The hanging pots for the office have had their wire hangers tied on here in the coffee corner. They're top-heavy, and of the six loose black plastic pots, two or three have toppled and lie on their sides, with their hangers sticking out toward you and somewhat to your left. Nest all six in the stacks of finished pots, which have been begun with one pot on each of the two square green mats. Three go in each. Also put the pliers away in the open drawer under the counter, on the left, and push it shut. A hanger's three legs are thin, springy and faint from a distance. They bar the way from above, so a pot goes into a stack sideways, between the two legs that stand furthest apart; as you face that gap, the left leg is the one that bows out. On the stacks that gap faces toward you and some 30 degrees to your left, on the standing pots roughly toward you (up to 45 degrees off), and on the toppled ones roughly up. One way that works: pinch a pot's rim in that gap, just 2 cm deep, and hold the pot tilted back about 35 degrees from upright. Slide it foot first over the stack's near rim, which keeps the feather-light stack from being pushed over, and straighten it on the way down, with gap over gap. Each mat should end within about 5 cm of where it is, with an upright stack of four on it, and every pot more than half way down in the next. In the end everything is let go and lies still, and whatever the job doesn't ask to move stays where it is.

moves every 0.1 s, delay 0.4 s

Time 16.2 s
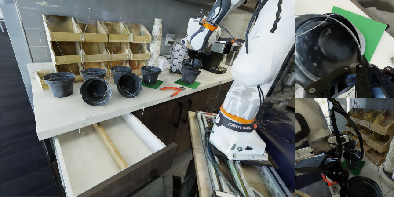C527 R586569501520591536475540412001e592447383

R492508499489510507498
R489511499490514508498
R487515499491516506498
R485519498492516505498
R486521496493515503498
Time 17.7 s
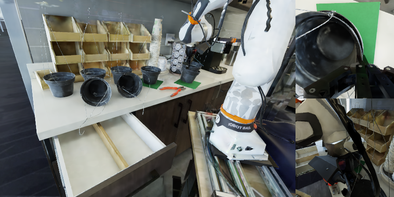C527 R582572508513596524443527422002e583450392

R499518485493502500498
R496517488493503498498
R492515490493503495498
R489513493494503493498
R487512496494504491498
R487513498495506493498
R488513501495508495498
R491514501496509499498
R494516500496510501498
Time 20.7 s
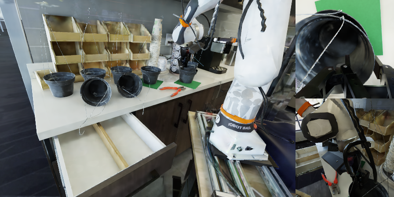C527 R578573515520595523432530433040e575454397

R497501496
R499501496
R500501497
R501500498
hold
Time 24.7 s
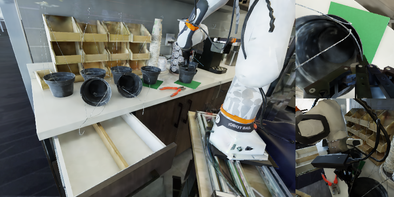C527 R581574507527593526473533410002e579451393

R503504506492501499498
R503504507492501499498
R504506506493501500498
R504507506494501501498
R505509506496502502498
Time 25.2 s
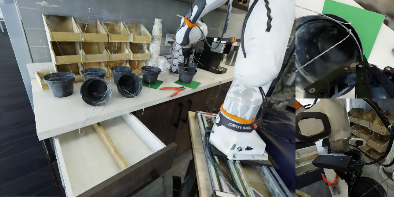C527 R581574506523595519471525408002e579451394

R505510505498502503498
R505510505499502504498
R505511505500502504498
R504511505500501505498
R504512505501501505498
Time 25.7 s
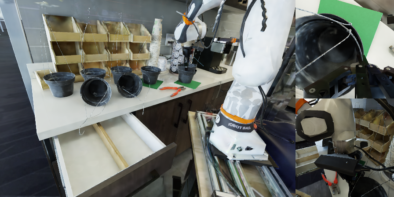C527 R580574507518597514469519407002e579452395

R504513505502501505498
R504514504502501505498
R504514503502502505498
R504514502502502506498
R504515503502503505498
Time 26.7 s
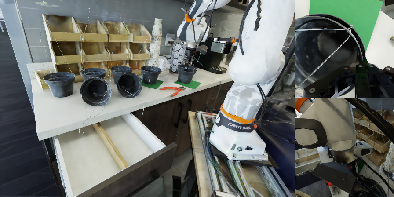C527 R580576508501599515461514409002e581452397

R505517501
R505517501
R505517501
R505517501
R505517501
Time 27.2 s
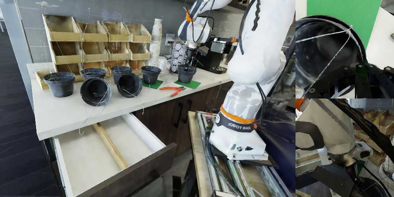C527 R580576508498599516459513410002e581452397

R505517501
R504514501501500495498
R503510501502499492498
R503507501503499489498
R502503500504499487498
R505496499504498489498
R508489497503496491498
R515488493503492493498
R520489489503489495498
R522493485502486497498
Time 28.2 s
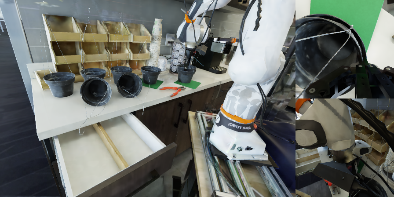C527 R579576508505598518463518409002e581452396

R523497482502483498498
R523499482502482498498
R523500483502482498498
R522500484502483498498
R521500485502483499498
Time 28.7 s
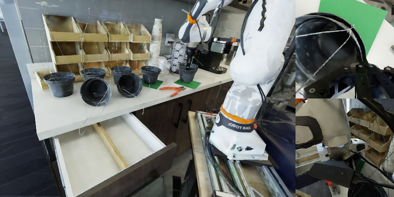C527 R583574506508598520476521405002e584450392

R517506488502487499498
R513512491502491500498
R507513494502495500498
R504512497501497500498
R503510498
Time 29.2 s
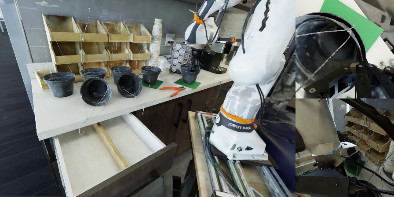C527 R590575501505597522497522403002e588449389

R502510498
R502510498
R502510498
R502509498
R502509498
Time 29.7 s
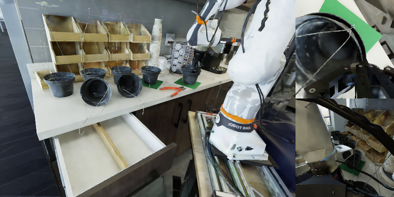C527 R592576500503597524501524403002e589448388

R502509498
R502509498
R502509498
R501505499500500499538
R499500500500500500538
R499500500500500500535
R499500500500500500526
R500501499499500500517
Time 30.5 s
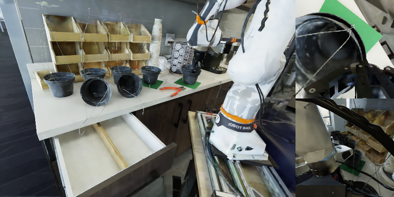C527 R592576500503597524501524403004e589448388

R500502498499500500508
R500502497
R500502497
R500502497
R500502497
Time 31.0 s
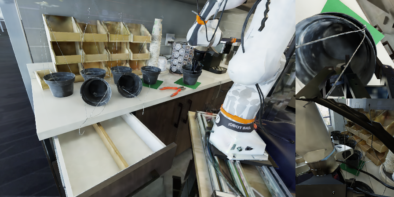C527 R592576501502597525501525403040e589448388

R500502497
R500502497
R500502497
R500502497
R500502498
hold
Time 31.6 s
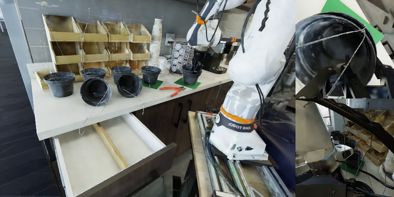C527 R592576501502597525501525403040e589448388

hold
hold
hold
R499487495
R499474490502500500500
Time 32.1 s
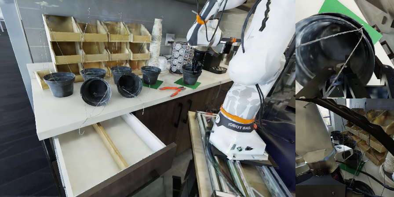C527 R592576500502597524501524403040e590448388

R500461473507500500500
R500449459513501501500
R485450442516506503500
R471453432518511505500
R445457437518518507500
R429461447516522507500
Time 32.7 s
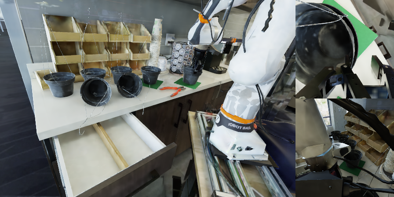C527 R592572495506597524503524403040e594447380

R420465456515525507500
R420468463513527506500
R423471467514528507500
R424472469514529508500
R423474469515530511500
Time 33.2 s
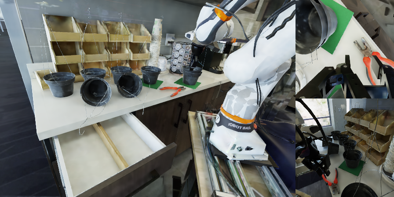C527 R570560473505593537482537409040e604446354

R420475468515530513500
R416475467515529515500
R413476466515529516500
R411479465515529518500
R408483464515529520500
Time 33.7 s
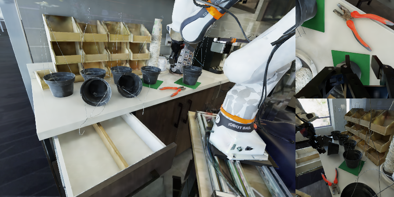C527 R540554458511588546450545426040e599448343

R407488464514528522500
R406491466515528524500
R408494469515527525500
R409496470515525526500
R414498473514522526500e455494559
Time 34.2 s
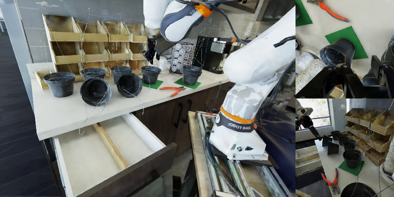C527 R507548438511580559417541461040e590449341

R418500475512520526500e456495583
R423503477510518525500
R433503484506514523500
R427507481505514527500
R417513475507516533500
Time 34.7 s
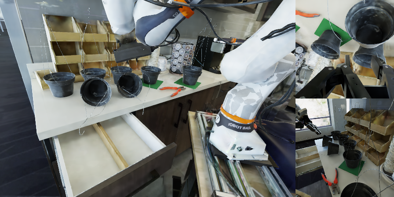C527 R483548425511569572403524491040e578449350

R407522463510518538500
R405537455511518541500
R407546455513518543500
R417547465512515537500e417554459
R440534481508511528500e452526410
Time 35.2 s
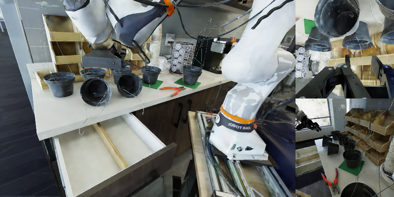C527 R462547416505557582401494511040e562453376

R458516495506507521500e482506390
R452498493508507529500e503519318
R460492494505505527500e511517333
R461489495506505532500e519536317
R458486495508504537500e524557312
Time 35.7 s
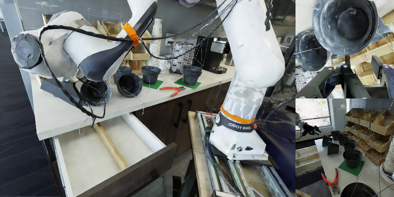C527 R443567403502544590409463520040e536470377

R453473495509502538500e526554332
R448459495509500538500e528550353
R441443493510497537500e531542374
R438433489509495536500e532533398
R441432485508493531500e529524422
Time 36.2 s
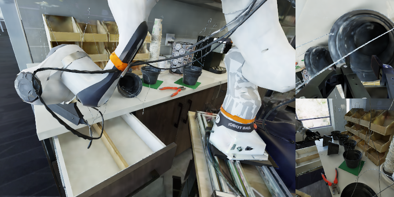C527 R448584404510544589411464528040e532476351

R451445484506493524500e522518448
R467470488504494514500
R480496498502496507500
R486508506500497504500
R487509507500498503500
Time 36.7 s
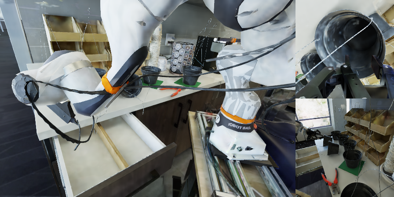C527 R438571403500537593424440524040e536483326

R487508505499498503500
R489507503499498503500
R491504501
R494501500
R497500498
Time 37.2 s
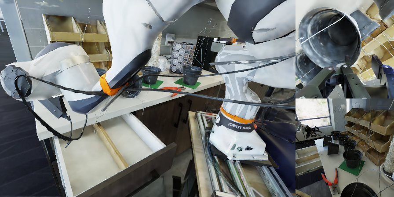C527 R435569402496535593426436521040e539485320

R499499498
hold
hold
hold
hold
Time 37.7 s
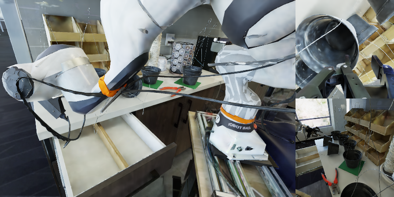C527 R433570402495536593427435521040e538486320

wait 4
R499504500502498493500
R497509500504496486500
R493515499506493475500
R489519500509490467500e485532494
R486520500511489465500e483537493
R485521501512489465500
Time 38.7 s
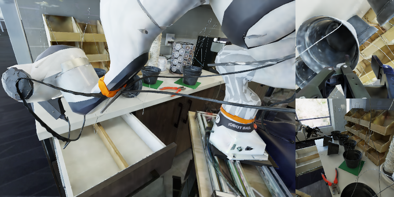C527 R433572402495536593424438520040e537488320

R487519500511491470500
R488515500510492474500
R490506500507495483500
R492500501505497489500
R494496501504498494500
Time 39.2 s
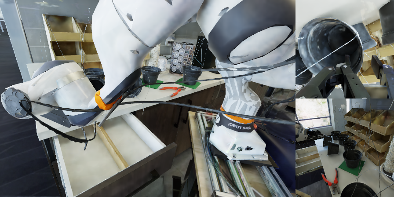C527 R430580401496531595405470505040e533494320

R496495501503499496500
R497495500503499497500
R497496500503500497500
R498497500503500497500
R498498500
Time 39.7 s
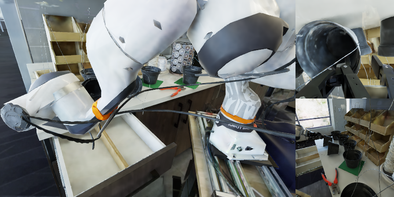C527 R428582401495528596402482501040e530499320

hold
hold
hold
hold
hold
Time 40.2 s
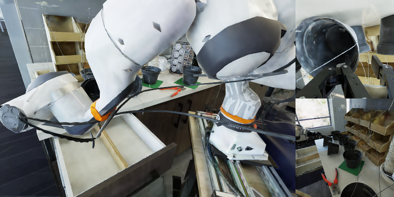C527 R428581401496526597401485500040e530500320

hold
R501501512500499501500
R502503523
R501506533500498501500
R501509538
R500509533499498502500
R500508526499498502500
R500506515499498502500
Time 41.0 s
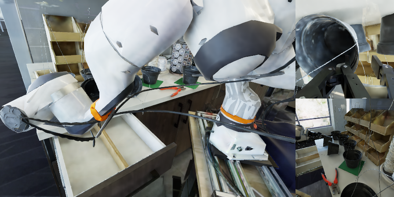C527 R428581405497524597401486500040e529501321

R500504508499498502500
R500502503499498503500
R500502501499498503500
R500501501499498503460
R500501501499498503460
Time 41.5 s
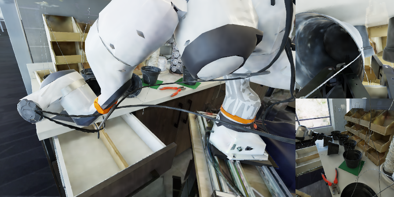C527 R428584415497525597401487500040e526502324

R500501501499498503463
R502501501500498502473
R503500500500499501483
R503499499500499501492
R502499497
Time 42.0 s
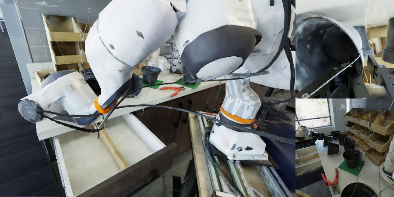C527 R427584415495526597401486499013e526502324

R501498498
hold
hold
hold
hold
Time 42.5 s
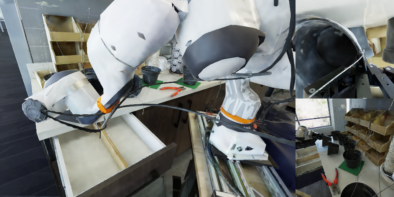C527 R428584415494525597401484498002e527501324

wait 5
Re496491513
Re493482524
Re490474536
Re489470545
R500497499498502501498e489471549
R499498499e490476550
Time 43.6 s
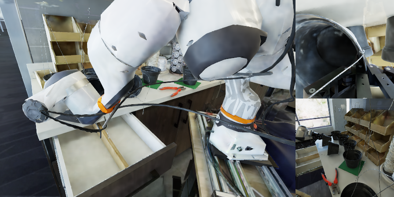C527 R427584415492524597401485496002e527499326

Re491482549
R501502499e491488547
R502505500e491494546
R502506500
R500505500
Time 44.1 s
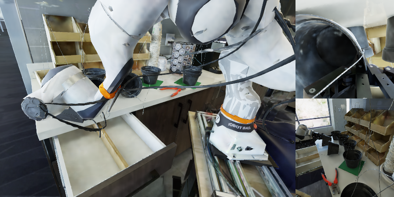C527 R427583415494527596401484498002e524491341

hold
R499499498
R499499498
hold
R499501502
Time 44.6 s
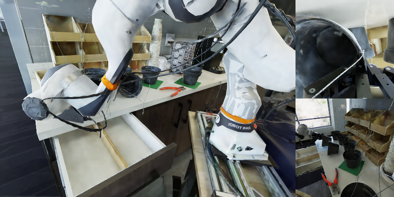C527 R428584416494526596401485498002e522488353

R499501503
R499501503
hold
hold
R499502499
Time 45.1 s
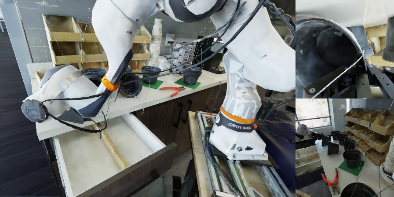C527 R428584415494525597401485498002e522488353

R499502498
hold
hold
hold
hold
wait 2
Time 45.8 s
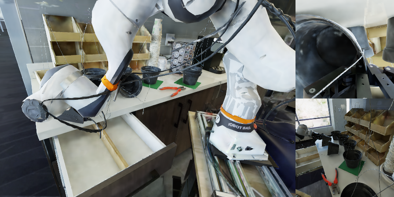C527 R428584415494525597401485498002e522488353

R500499500500500500526
R500499500500500500526
R500499500500500500524
R501500500500500500515
R501500500500500500505
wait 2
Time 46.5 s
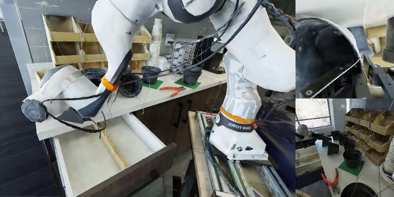C527 R427584415494525597401484498022e522488353

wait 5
R502494486499501502500
R503489472498502505500
R497475453495506511500
R493462437492511516500
R486456445492507502500
R482456460494502486500
R487466480496494469500
